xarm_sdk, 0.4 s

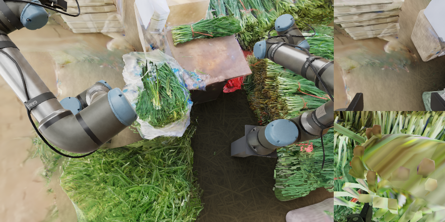R 490 -619 124, 10 -58 -81, 98 18 0, 69. L 366 536 430, 47 2 -88, 2 -100 -1, 87. Camera -248 19 1099, 32 2 -95, 10 -99 1
right.set_servo_cartesian([490.3, -618.9, 123.6, -179.8, 35.9, 100.3])
right.set_gripper_position(665)
left.set_servo_cartesian([366.4, 536.2, 430.3, -179.2, -28.1, 0.9])
left.set_gripper_position(847)

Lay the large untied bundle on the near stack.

right.set_servo_cartesian([483.7, -659.6, 123.2, -179.8, 35.9, 97.0])
right.set_gripper_position(293)
